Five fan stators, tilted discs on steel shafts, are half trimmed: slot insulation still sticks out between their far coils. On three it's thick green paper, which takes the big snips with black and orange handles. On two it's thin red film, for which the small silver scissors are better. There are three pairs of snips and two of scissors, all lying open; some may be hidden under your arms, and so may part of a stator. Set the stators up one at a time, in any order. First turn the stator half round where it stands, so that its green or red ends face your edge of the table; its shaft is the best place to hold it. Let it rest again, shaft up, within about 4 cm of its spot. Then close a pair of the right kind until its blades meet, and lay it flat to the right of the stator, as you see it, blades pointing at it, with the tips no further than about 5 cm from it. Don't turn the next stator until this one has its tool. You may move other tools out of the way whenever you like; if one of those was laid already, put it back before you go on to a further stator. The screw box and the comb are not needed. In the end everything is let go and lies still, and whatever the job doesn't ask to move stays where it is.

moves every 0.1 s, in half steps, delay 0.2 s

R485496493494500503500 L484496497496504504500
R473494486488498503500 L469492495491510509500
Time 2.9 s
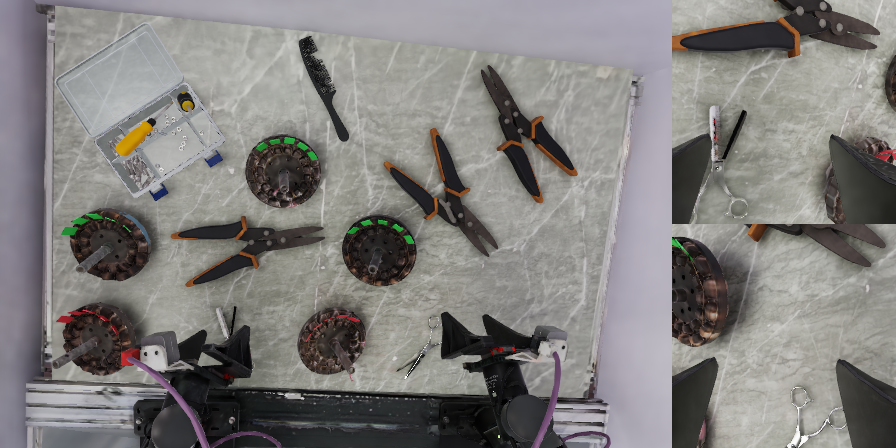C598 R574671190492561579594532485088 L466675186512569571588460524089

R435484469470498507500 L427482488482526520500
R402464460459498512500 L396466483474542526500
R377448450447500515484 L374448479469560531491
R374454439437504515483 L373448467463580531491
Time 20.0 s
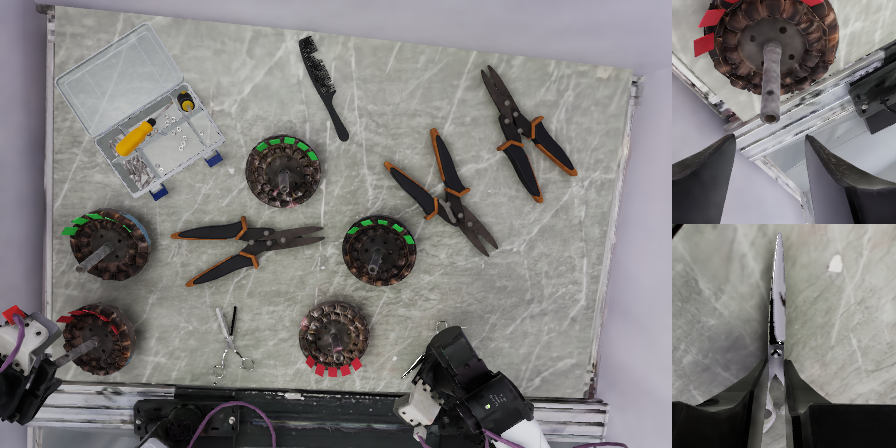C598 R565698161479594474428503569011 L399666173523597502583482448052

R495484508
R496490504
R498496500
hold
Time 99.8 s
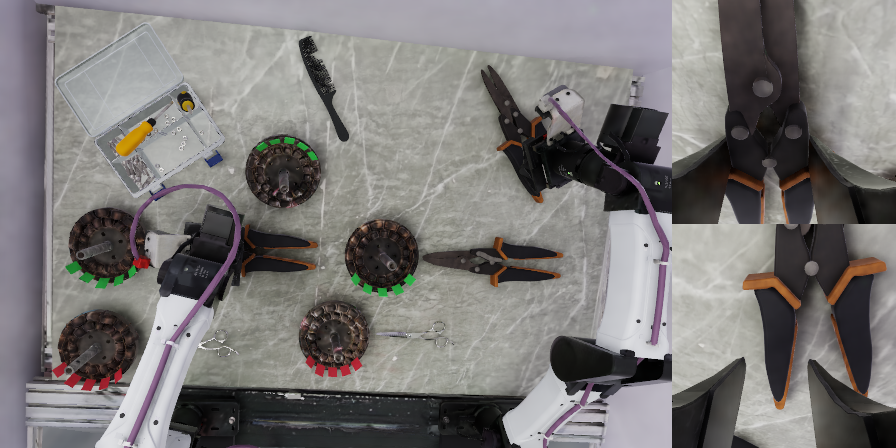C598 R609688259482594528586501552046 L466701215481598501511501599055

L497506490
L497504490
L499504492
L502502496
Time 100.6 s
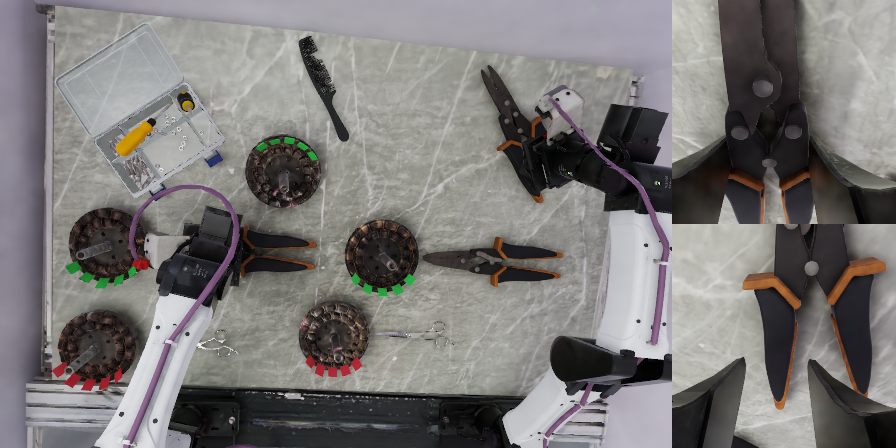C598 R609688259482594528586501552046 L466701215482598501510501600055

L502500498500500500520
hold
hold
hold
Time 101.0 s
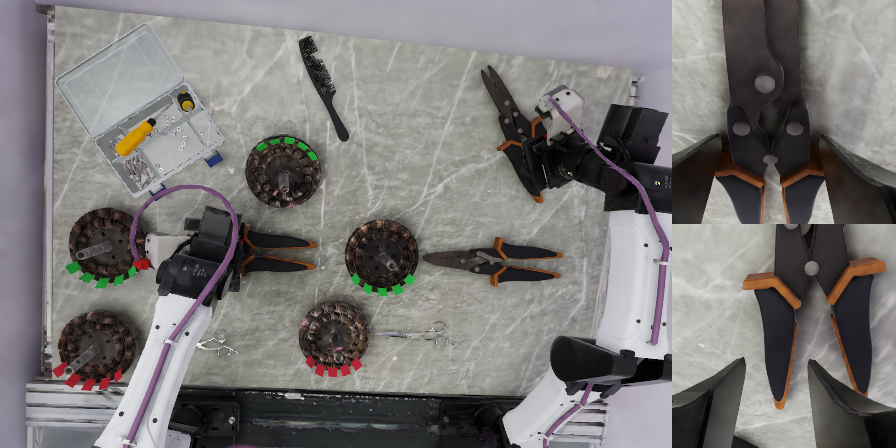C598 R609688259482594528586501552046 L467701215483599500509502600074

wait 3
L496500498
L496500500
L496500498
hold
hold
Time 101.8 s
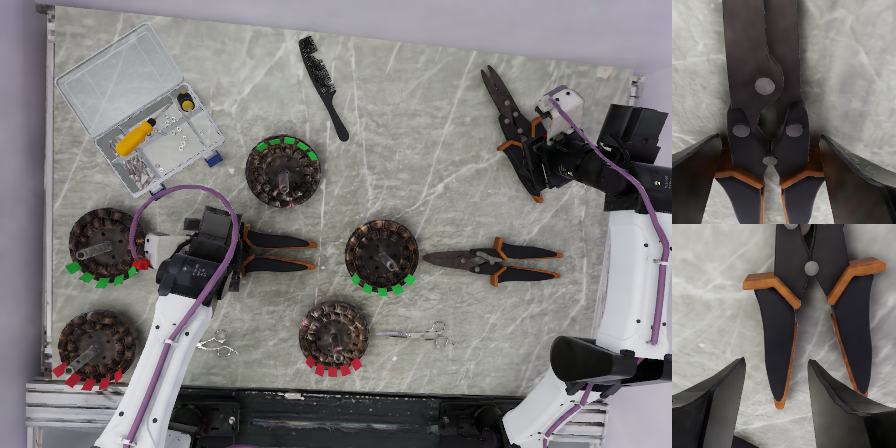C598 R609688259482594528586501552046 L466702215482598500509502600074

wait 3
L498482502
L496468502
L494448505500502498500
L497430508502504498500
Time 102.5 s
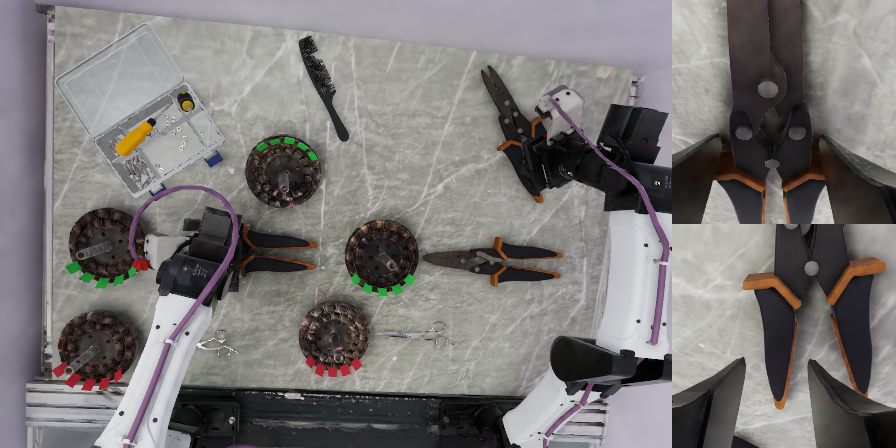C598 R609688259482594528586501552046 L466702214481598499509502600074

L515410529506516495500
L530400544509526493500
L557390561511544493492
L578384570513556493492
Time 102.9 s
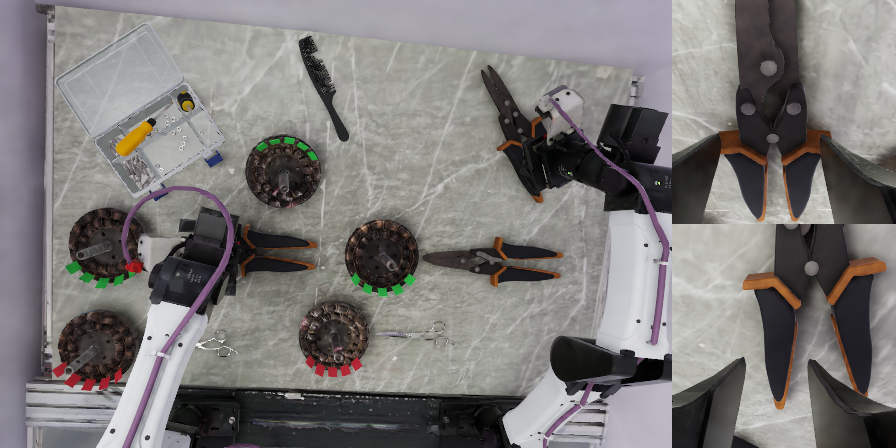C598 R609688259482594528586501552046 L466692217482598502512500599074

L596390570512566495483
L598410564508568497488
L585434553504564502488
L572448546502558502495
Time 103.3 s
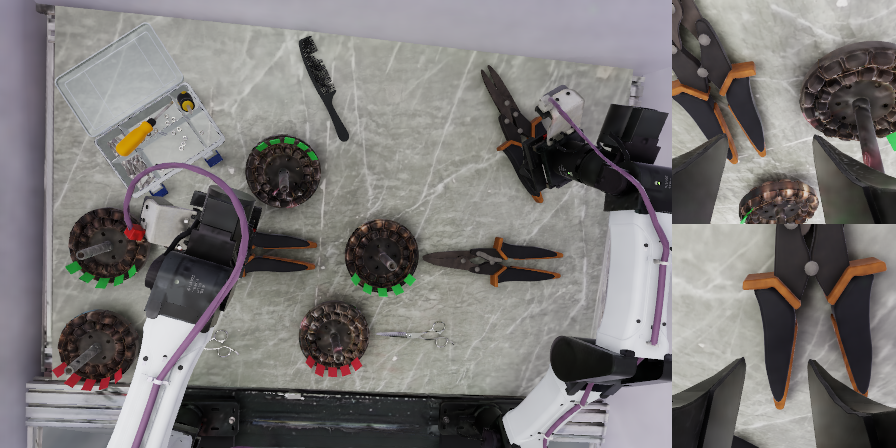C598 R609688259482594528586501552046 L479672231488597520537486592057

L562462541502550502500
L555474537500544502500
L543498528498534502500
L534516523496528502500
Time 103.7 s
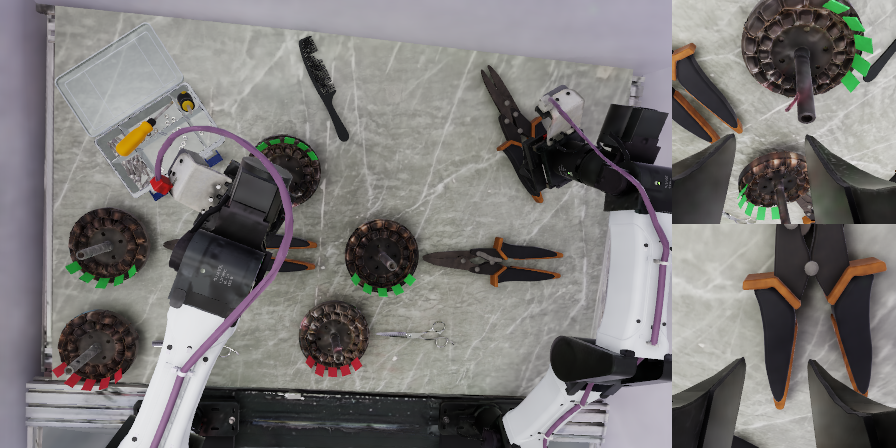C598 R609688259482594528586501552046 L489663242492596528558482579052

L523526510496520500500
L519526508498516498500
L519516508500512496500
L519512508500510496500
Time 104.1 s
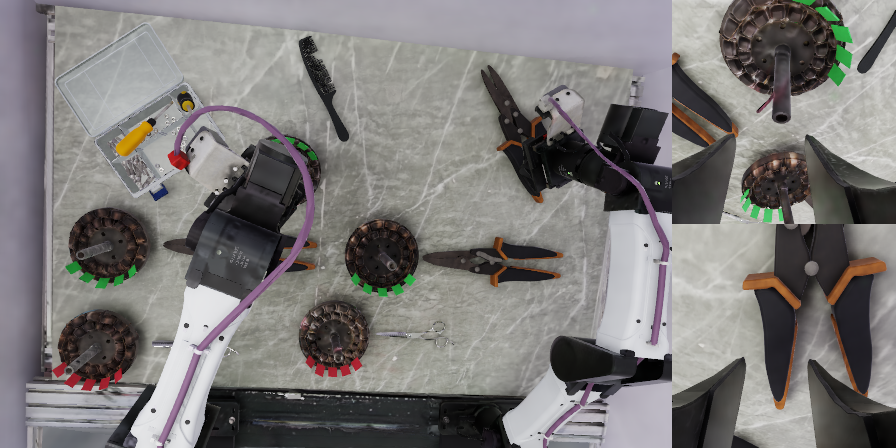C598 R609688259482594528586501552046 L490665243492596526564485575052

L519506510502508496500
L519506510502508496500
L519506510502508496500
L519506510502508496500
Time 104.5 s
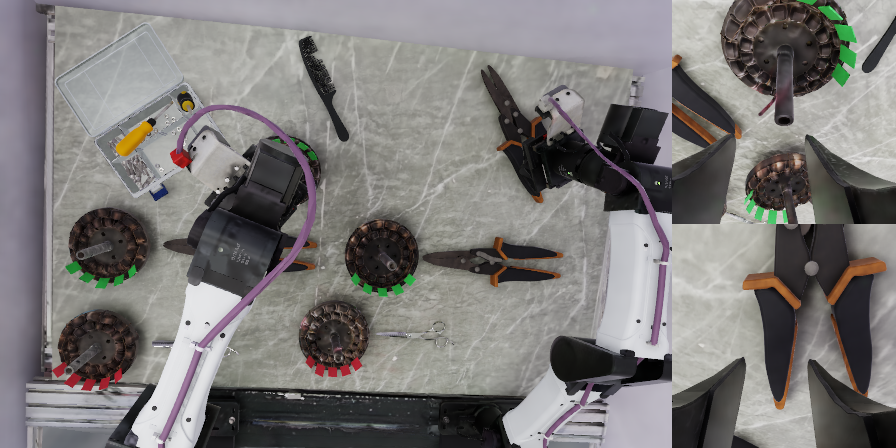C598 R609688259482594528586501552046 L490666243491596526565485575052

L519506510502506496500
L517502509504504496500
L511498507
L504494504
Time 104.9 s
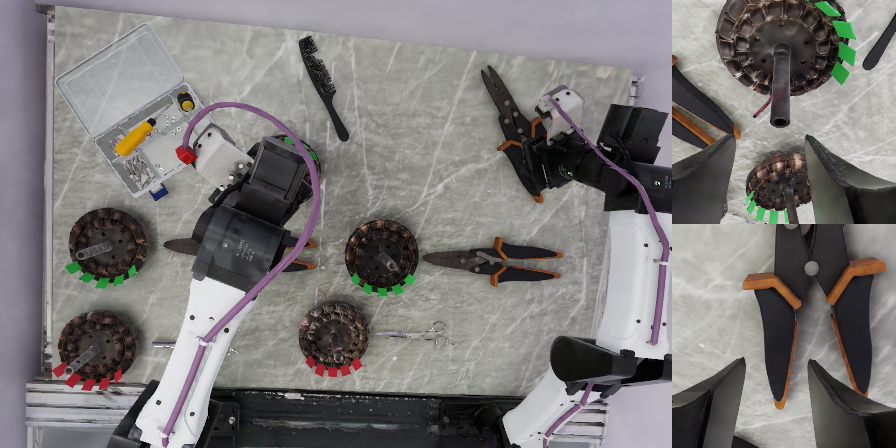C598 R609688259482594528586501552046 L492667243493596526567485573052

L498496502
L498496498
L496498498
L496498496
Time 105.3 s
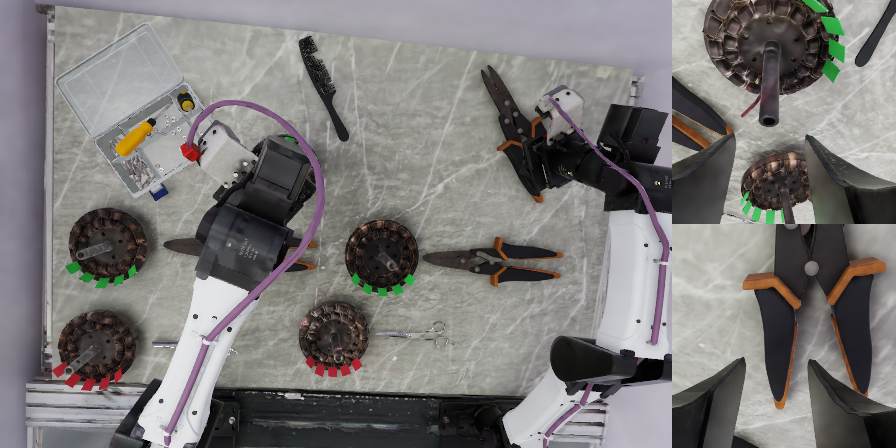C598 R609688259482594528586501552046 L493667244494596528567483572052

L496498496
L496498496
L496496496
L496494496
L496494496
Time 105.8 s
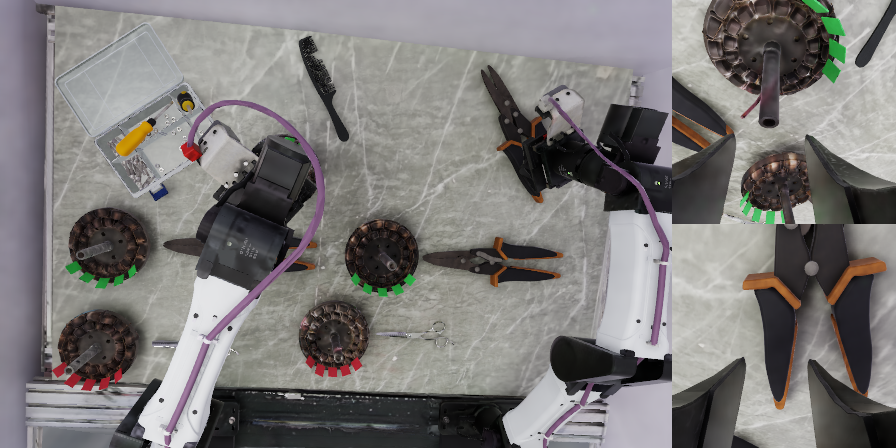C598 R609688259482594528586501552046 L493667244494596527567483573052

L496494498
L498492498
L498490500
L500492500
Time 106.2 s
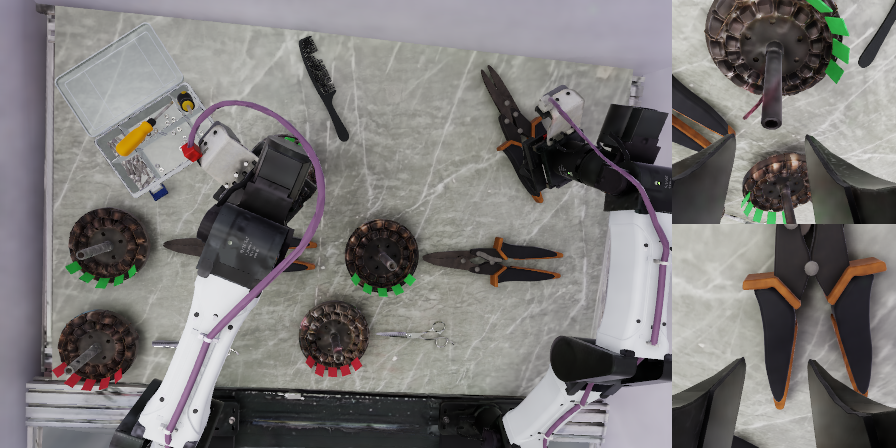C598 R609688259482594528586501552046 L493668244494596527567484573052

L498494500
hold
hold
hold
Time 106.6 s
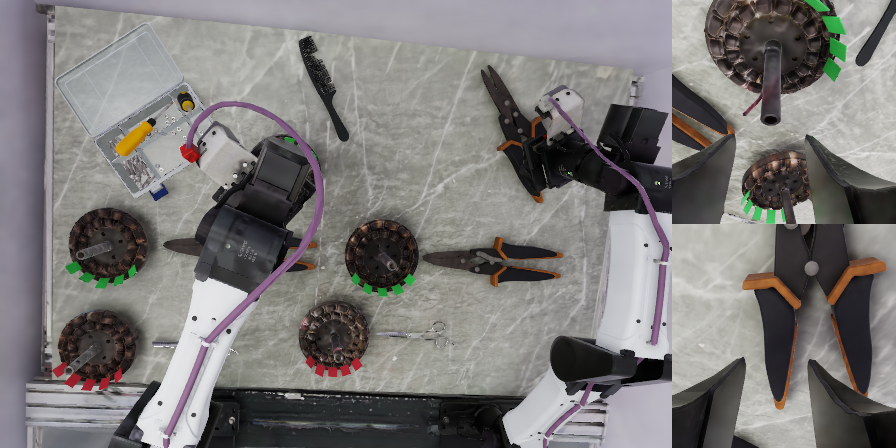C598 R609688259482594528586501552046 L493667244494596527567483572052

L500514502500500502500
L501526506502500504500
L501554514505500506494
L498576526506500505494
L499576536508500505494
L502568542510500503500
L501550540510500501500
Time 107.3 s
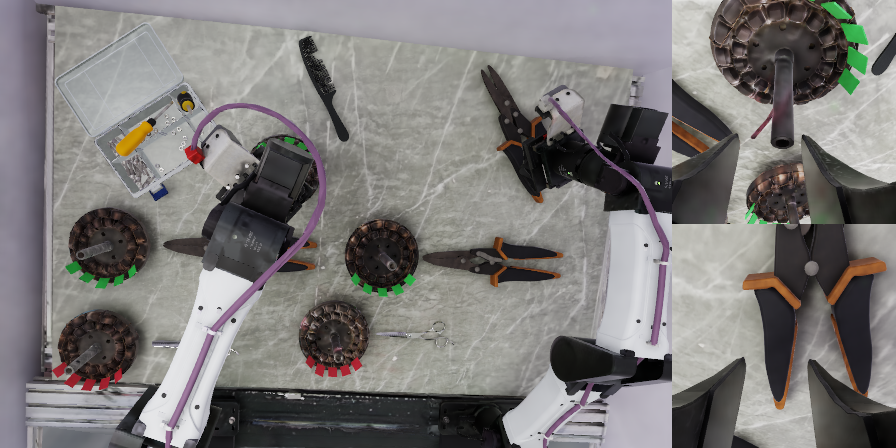C598 R609688259482594528586501552046 L492676243492596525567486573047

L501548530506502501500
L498544520502502504491
L497540514498502504491
L497536510498502504494
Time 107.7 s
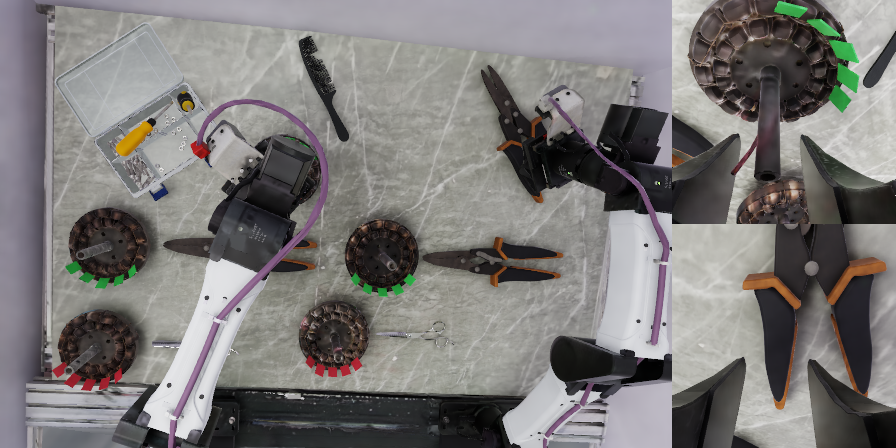C598 R609688259482594528586501552046 L493678247494595530567481572043

L495536508497502506500
L495536508497502506500
L495536506497502506500
L495534506496500504492
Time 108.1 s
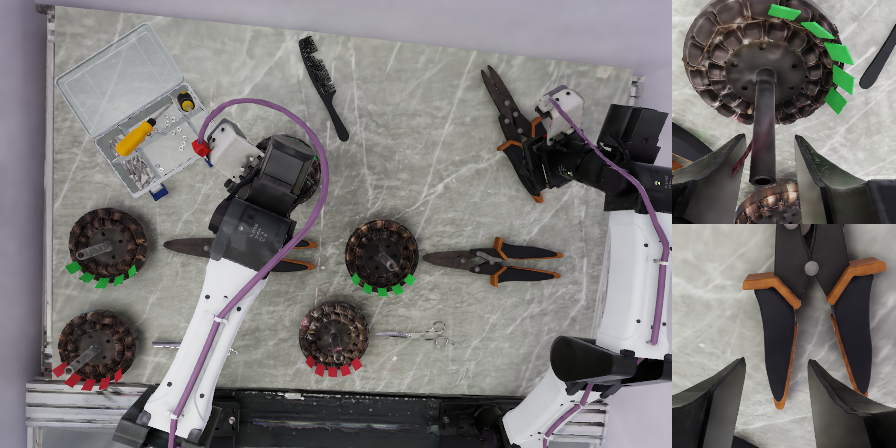C598 R609688259482594528586501552046 L493679248494595531567481572037

L497526506498500504492
L496516502498500502495
L496506500
hold
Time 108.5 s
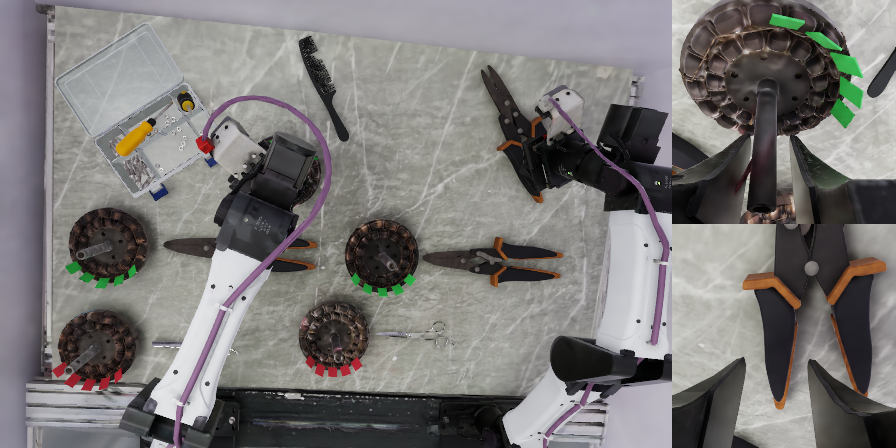C598 R609688259482594528586501552046 L493683248492595530568483571030

hold
L498500498498498500471
L498500498500498500471
L498500498500500500482
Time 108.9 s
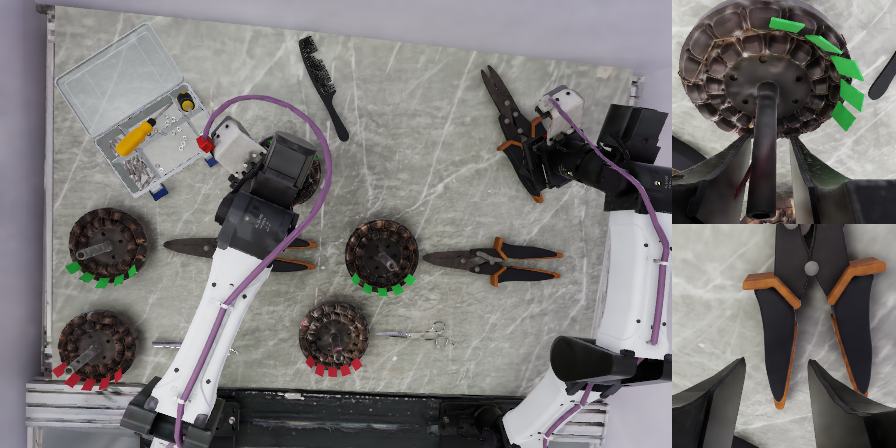C598 R609688259482594528586501552046 L493683249492595530568483571019

L500500498500500500485
L500500498500500500485
L500500498500498500485
L494484505495500492490
L487470511491502485490
L481456518486506477490
L480442520484512473490
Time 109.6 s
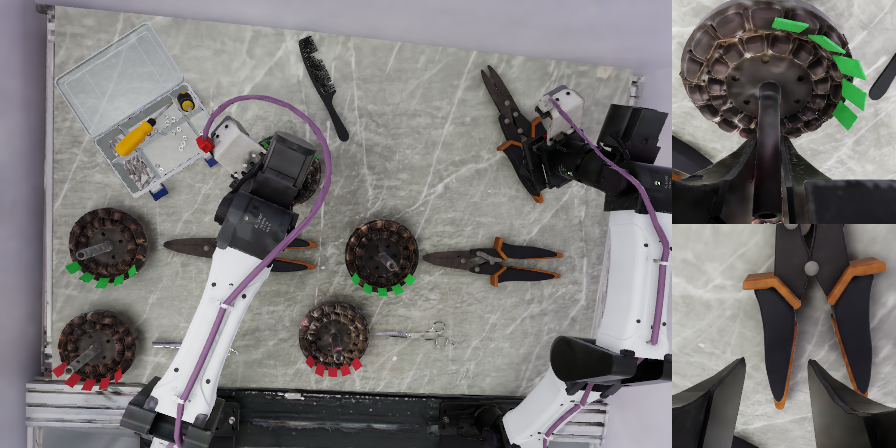C598 R609688259482594528586501552046 L492683249494596527567484572016

L487436513492528481490
L502432502501546488490
L521428486512582499490
L531424485521612508490
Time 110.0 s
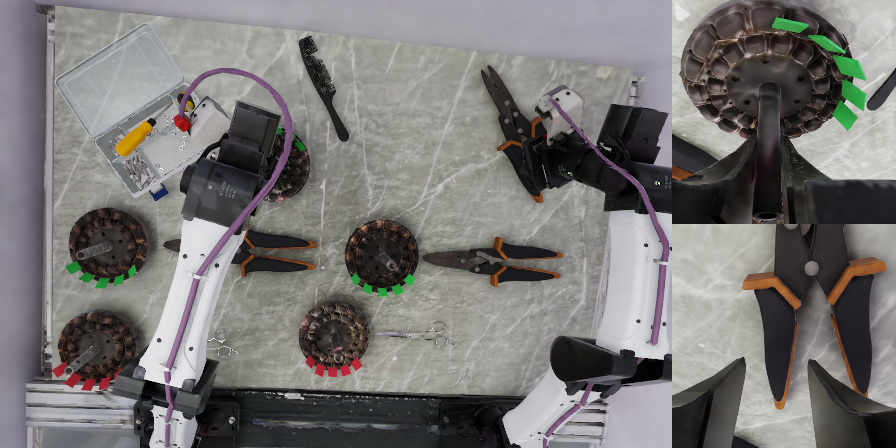C598 R609688259482594528586501552046 L485682253499598520570486570016

L537430489527636516490
L538436493532650521490
L536438499532658525490
L533438505532662527490
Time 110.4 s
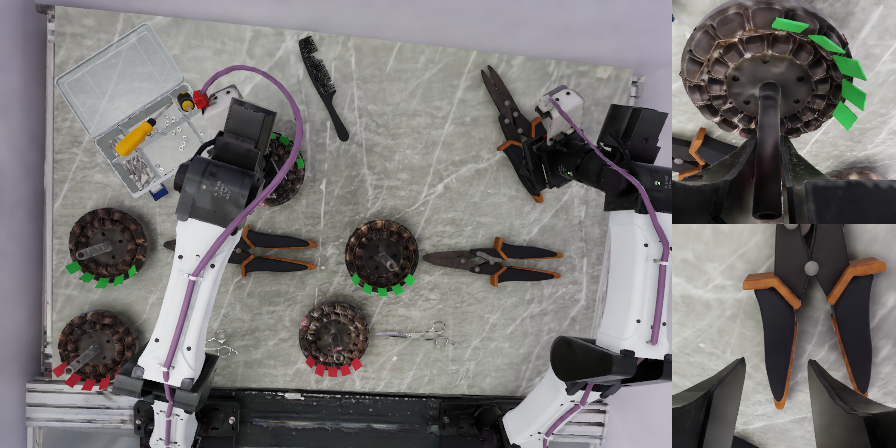C598 R609688259482594528586501552046 L485681250501598520597493525016

L529430510533662529490
L527430514531662531490
L527432514529664532490
L527430514525664532490
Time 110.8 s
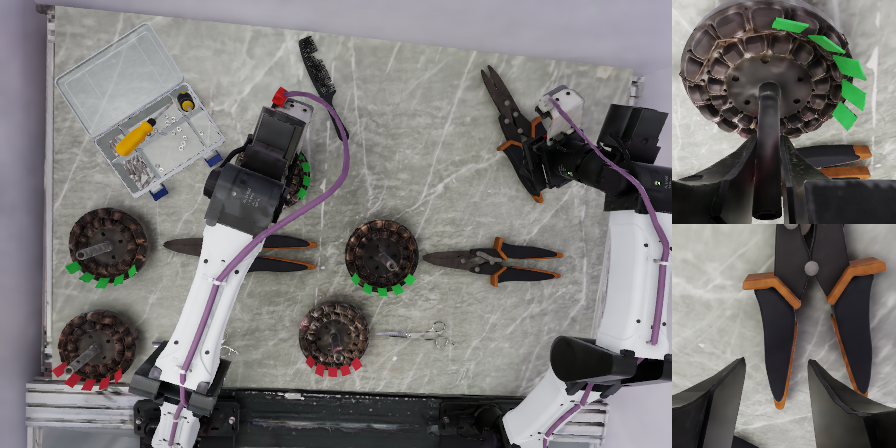C598 R609688259482594528586501552046 L486683248503598521583509445016

L527436514521664530490
L525440516515664531490
L525444516510658527490
L525450514504652526490
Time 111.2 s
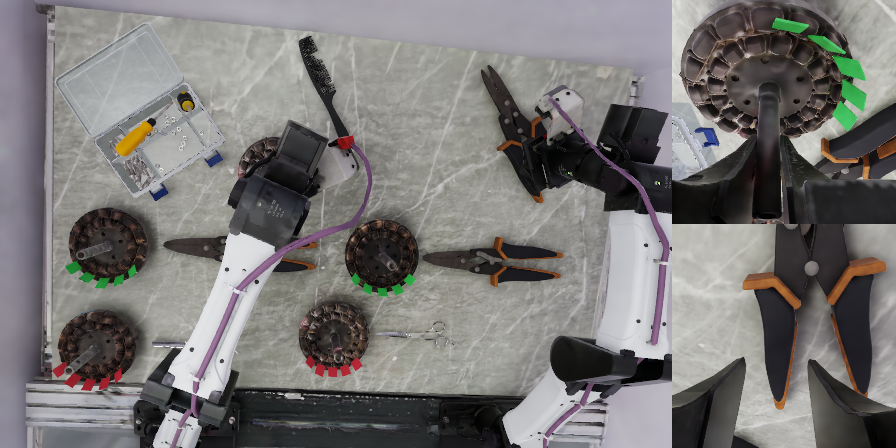C598 R609688259482594528586501552046 L487683248504598519530517406016

L525454510502632520490
L527458506499616516490
L531470507501588508490
L531480509502566504490
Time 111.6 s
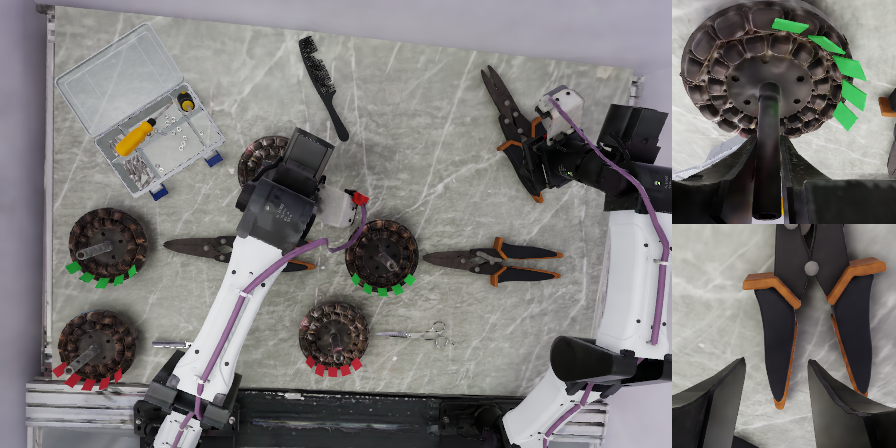C598 R609688259482594528586501552046 L487682250502599512466512407016

L531490507504542498490
L531500505506528495490
L526500500502518496490
L524500496500512496490
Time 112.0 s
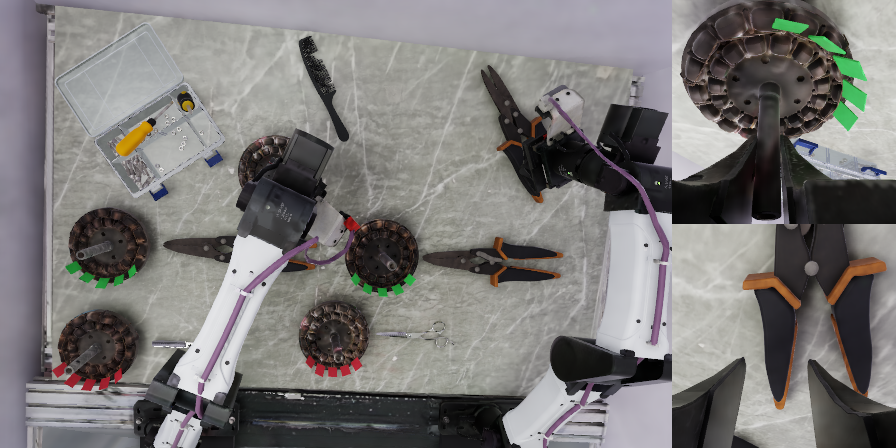C598 R609688259482594528586501552046 L487682251501599511444510418016

L524498496498510496490
L524498496499508494490
L522498496499508494538
L522498496499506494538
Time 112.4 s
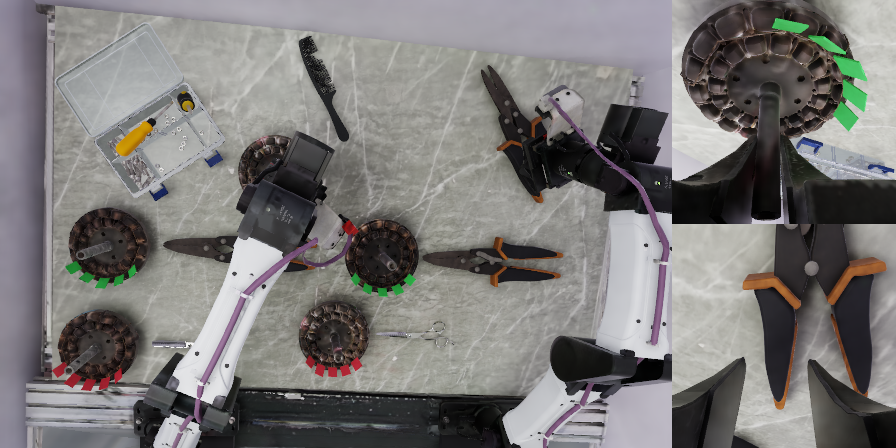C598 R609688259482594528586501552046 L487682251501599511443510419016

L522498496497506494533
L522496494497506494500
L521496492497504494500
L519496492498504496500
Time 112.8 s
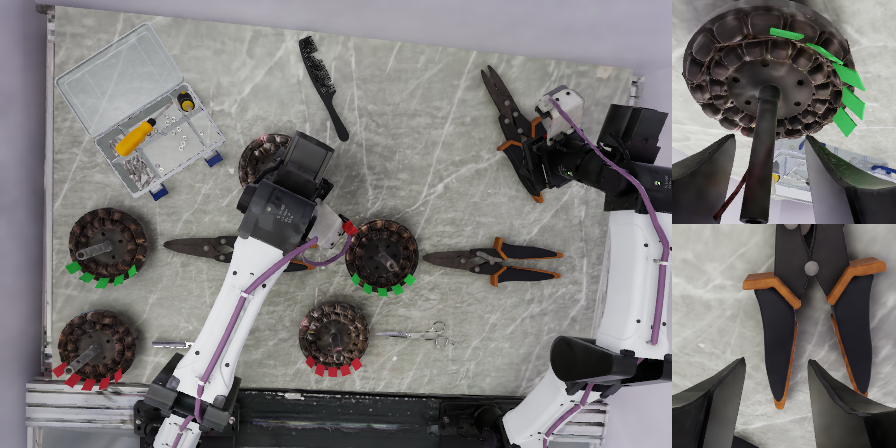C598 R609688259482594528586501552046 L488683251502599512442511419053

L514496495
L508496497
hold
L496504498
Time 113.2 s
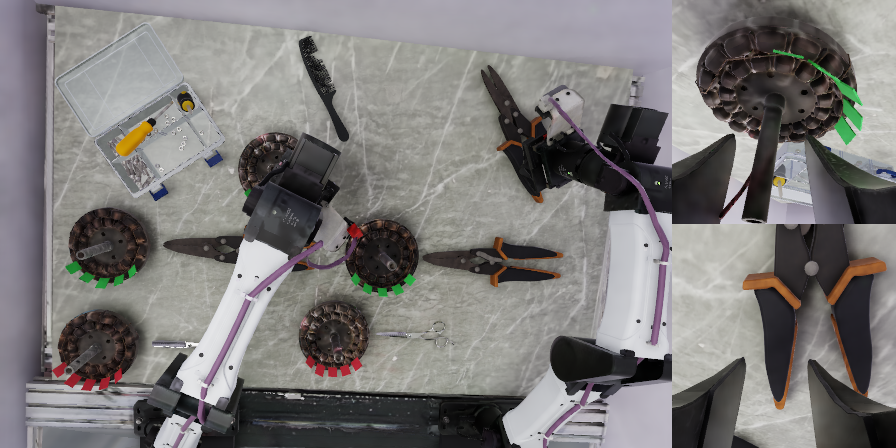C598 R609688259482594528586501552046 L491682251504599512440512421053

L496504498
L496502500
L496500502
hold
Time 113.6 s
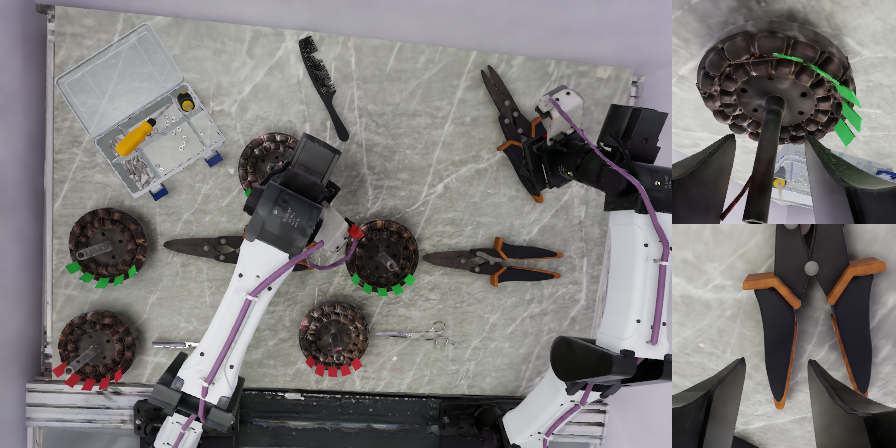C598 R609689258482595527586501552046 L491682250504599511440511421053

hold
R500518500 L496484502504500500500
R502534500 L496468504506500497500
R502546500 L495436506510500495500
R502542504 L493404509516500495500
R503528512506500499500 L493394507519500492500
R503522514508500499500 L488400501518500494500
R503520512506500499500 L482414481514500495500
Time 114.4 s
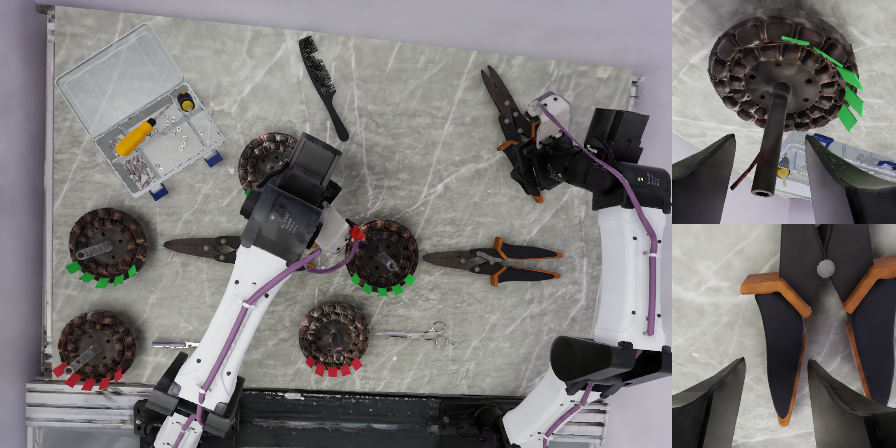C598 R608696257482595525586503552046 L491675252506599515440516421053

R503518508 L481418469514500495500
R503512508 L478428432514502495500
R503514506 L479440401515502493500
R502510502 L483454375515504493500
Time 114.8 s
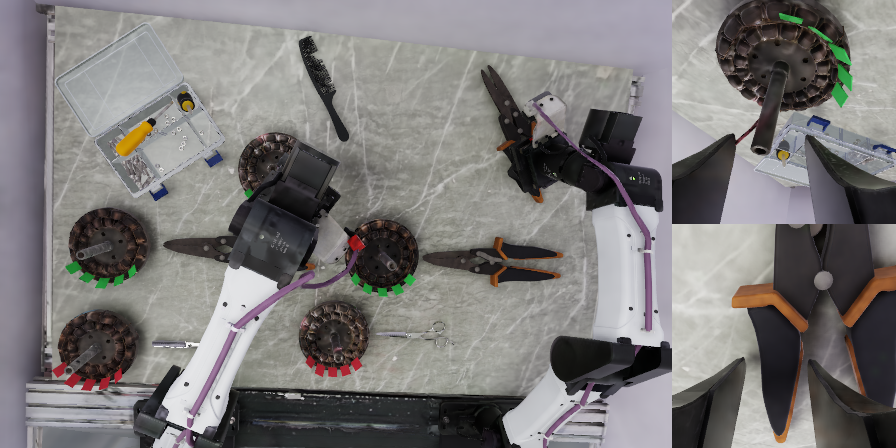C598 R609699258482595527586502552046 L487668243506599515440515422053

R502508502 L493460368519504488500
R502506500 L503470375521504488500
R502506500 L500482382517502488500
R502506500 L497486400515500491500
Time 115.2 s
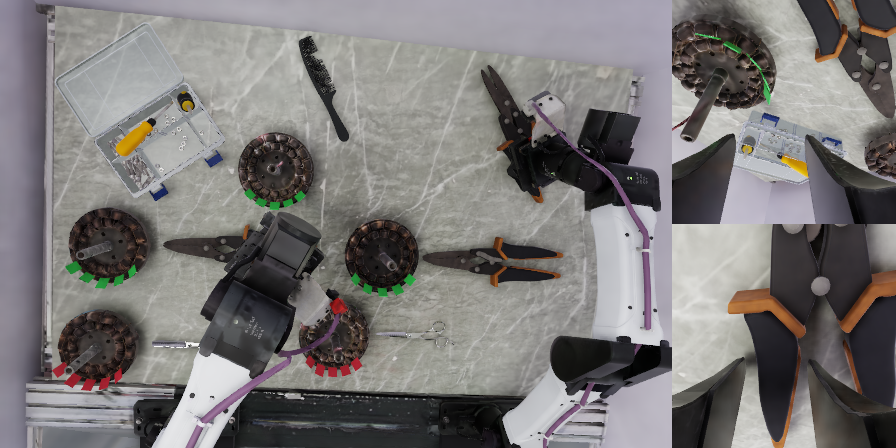C598 R609699259482595527586502552046 L484665222508598516437517424053

R502506500 L494492412513498491500
R502504500 L494494430511496493500
L493496440510494495500
L495496462510494495500
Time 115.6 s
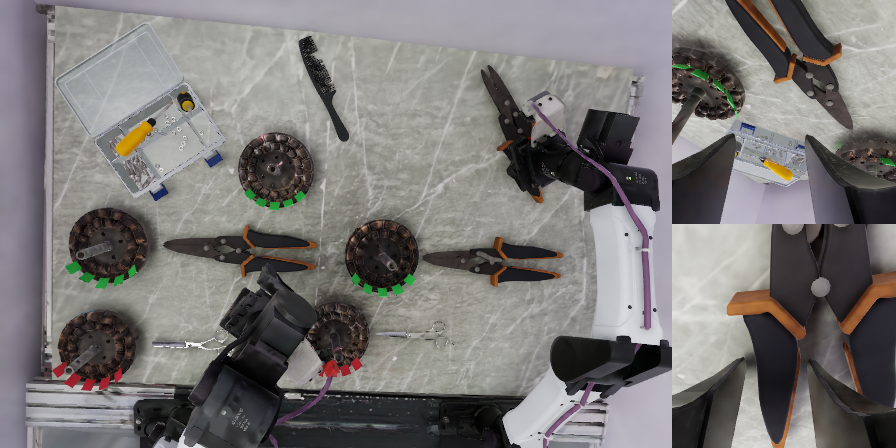C598 R609700259482595527586502552046 L483664204512597519435522427053

L496498474508494497500
L495498488508494497500
L498498496508494497500
L496498500506494499500
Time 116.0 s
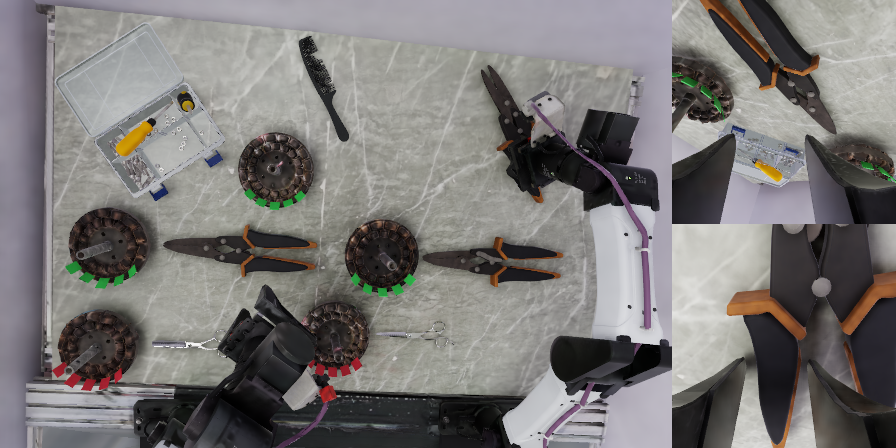C598 R609700259482595527586502552046 L483663200513597520435523427053

L498496500506496499500
L498496502506496499500
L498496500506496499500
L498496500506496497500
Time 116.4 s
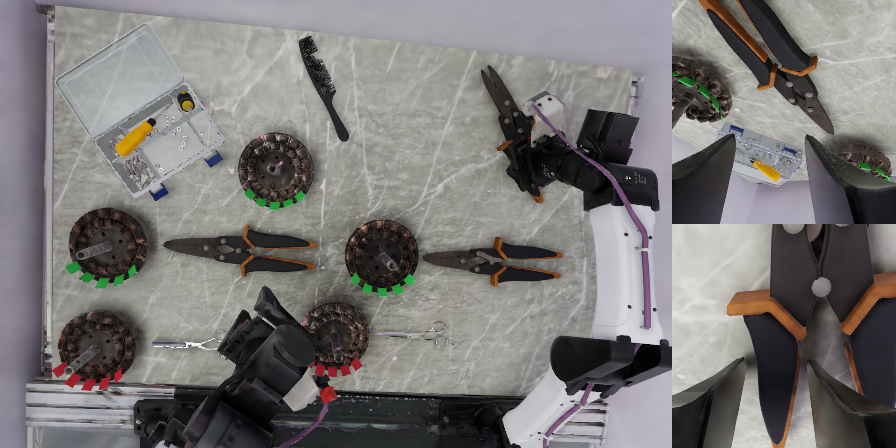C598 R609700259482595527586502552046 L483664199512597520436523427053

hold
hold
hold
hold
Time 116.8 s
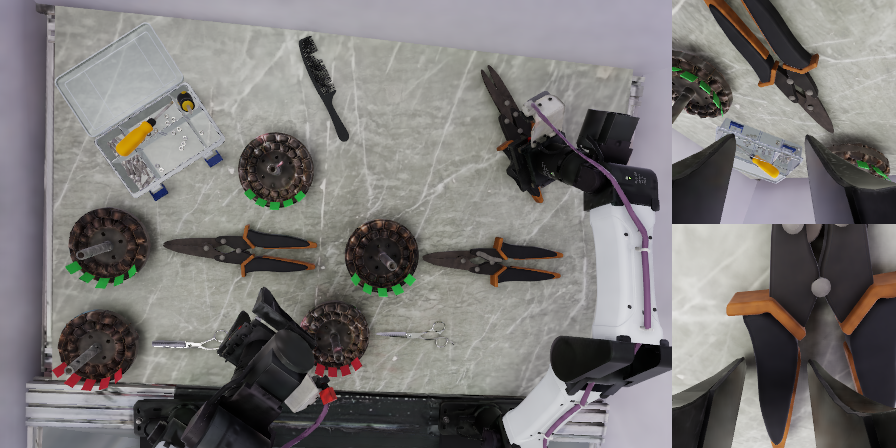C598 R609700259482594527586501552046 L483663199513596523438526426053

hold
hold
hold
R500500498500500500487
R500500498500500500487
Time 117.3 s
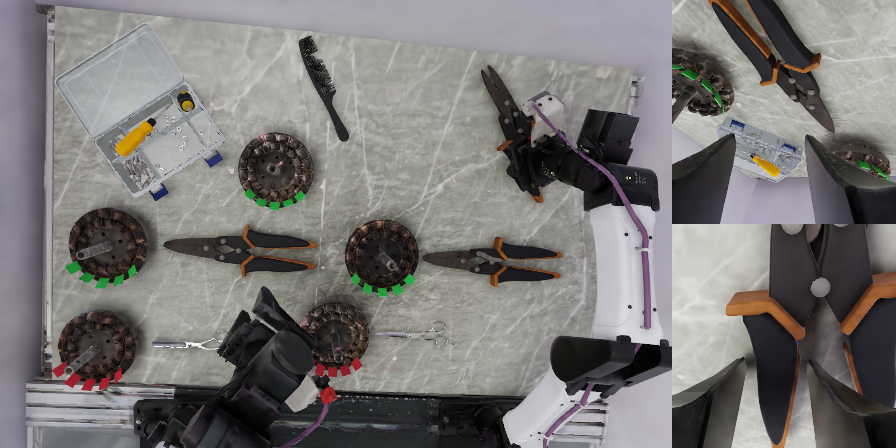C598 R609700259482594527586502552046 L483663200513596523438526426053

R498500498500500500460
R491500493498500500465
R491500493496500500469
R491500493496500500469
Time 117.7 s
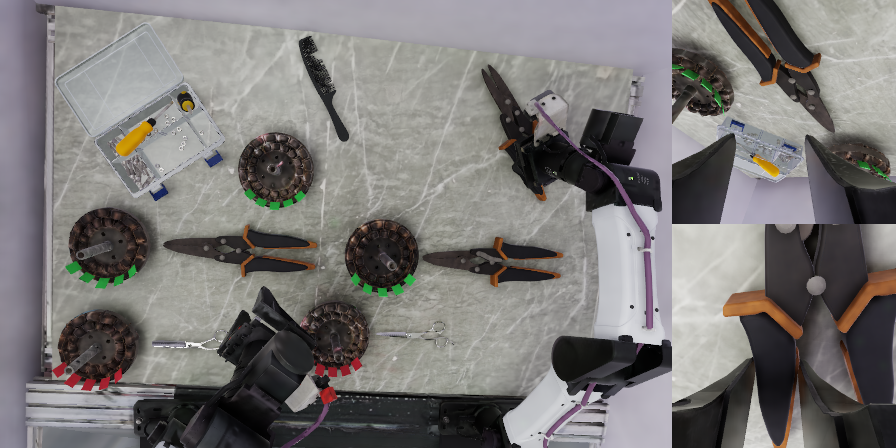C598 R610700259482594529586500551032 L483663200513596523438526426053

R493500493496500500469
R493474493
R497450490
R497450492
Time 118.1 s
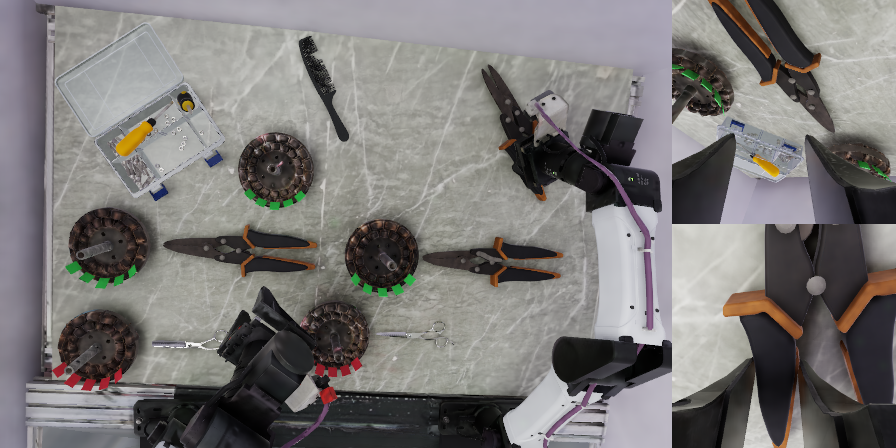C598 R610700259482594529586500551032 L483663200513596523438526426053

R500454502
R502460518510502499490
R502464528512502497490
R503464530514500497490
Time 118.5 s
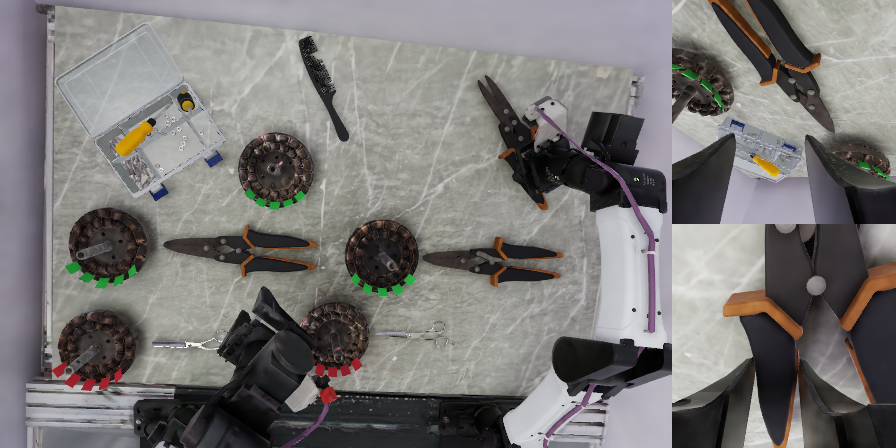C598 R609698255481596522586505551032 L483663200513596523438526426053

R503464530514500497490
R503468530514500497490
R502476526512500497490
R502484518510500499490
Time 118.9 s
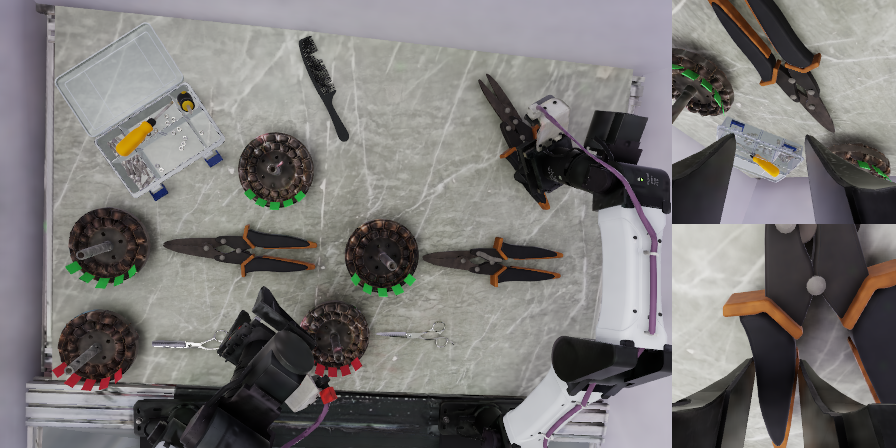C598 R609696256482595524586504551032 L483663200513596523438526426053

R501492510
R501496506
R501496506
hold
